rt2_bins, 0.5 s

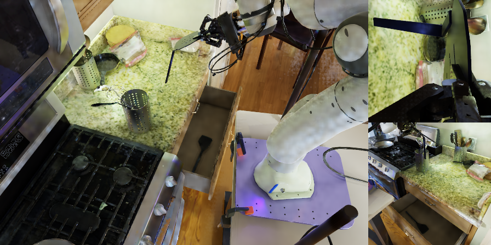R 395 345 411, 9 84 -54, 31 50 81, 3. Camera -521 274 1079, 60 8 -80, 13 -99 0

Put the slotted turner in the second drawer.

0 147 58 53 137 163 148 254
